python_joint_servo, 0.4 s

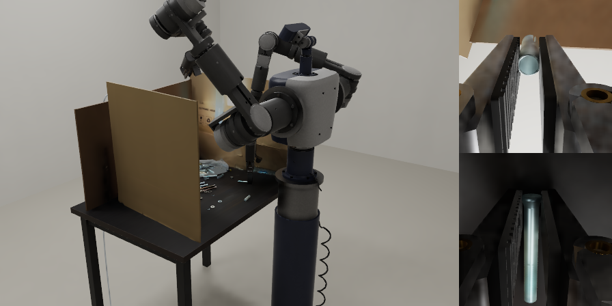R joints 20 110 101 99 164 -11 10, 352 -193 19, -1 2 -100, -47 88 2, 10. L joints 124 -72 21 99 -98 -41 -71, 510 53 546, 69 -49 -53, 43 87 -25, 10. Camera -712 1445 870, 55 -76 -34, -81 -59 0
right.servo_j([0.352, 1.918, 1.767, 1.724, 2.863, -0.183, 0.174])
right.gripper.move(0.010)
left.servo_j([2.166, -1.249, 0.363, 1.722, -1.714, -0.721, -1.246])
left.gripper.move(0.010)

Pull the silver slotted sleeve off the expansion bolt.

right.gripper.move(0.027)
left.gripper.move(0.000)
